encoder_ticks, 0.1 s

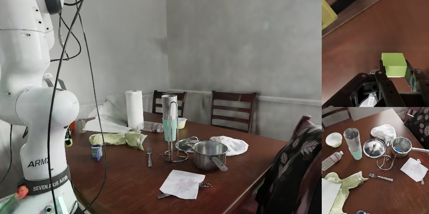R joints 25 -2 42 -152 -21 147 120, 185 365 93, 16 -12 -98, 55 83 -1, 32. Camera -122 -620 443, 69 70 -21, 71 -71 -4
2337,2026,2523,318,1810,3720,3408,32

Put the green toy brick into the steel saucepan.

2335,2019,2520,316,1818,3720,3393,0
